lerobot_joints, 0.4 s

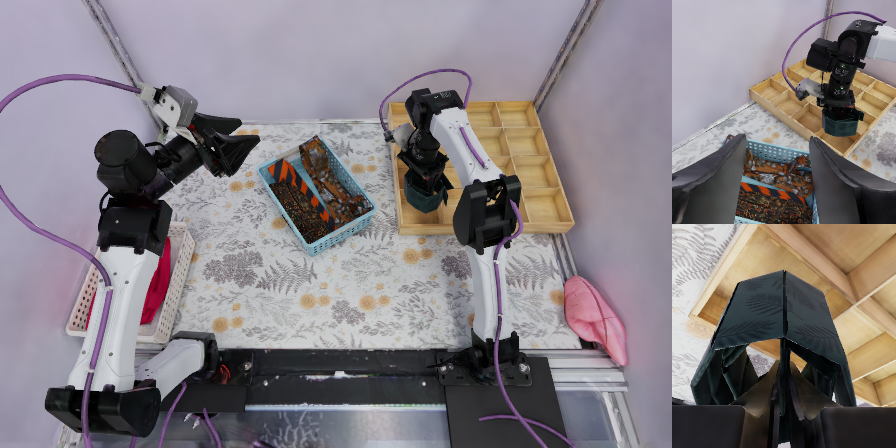R joints 15 135 133 -87 -1 -26, 419 -208 125, 4 3 -100, 65 -76 0, 4. L joints -3 59 70 -4 42 -7, 305 169 451, 70 -71 8, -71 -70 2, 47. Camera -171 -1 960, 50 2 -87, 1 -100 -2
{"right_j1.pos": 14.8, "right_j2.pos": 135.0, "right_j3.pos": 133.0, "right_j4.pos": -87.0, "right_j5.pos": -0.8, "right_j6.pos": -26.2, "right_grip.pos": 5, "left_j1.pos": -3.1, "left_j2.pos": 59.2, "left_j3.pos": 70.5, "left_j4.pos": -4.2, "left_j5.pos": 41.9, "left_j6.pos": -7.1, "left_grip.pos": 57}

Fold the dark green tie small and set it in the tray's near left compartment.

{"right_j1.pos": 15.0, "right_j2.pos": 133.3, "right_j3.pos": 127.7, "right_j4.pos": -83.4, "right_j5.pos": -0.9, "right_j6.pos": -26.2, "right_grip.pos": 0, "left_j1.pos": -3.1, "left_j2.pos": 59.2, "left_j3.pos": 70.5, "left_j4.pos": -4.2, "left_j5.pos": 41.9, "left_j6.pos": -7.1, "left_grip.pos": 57}
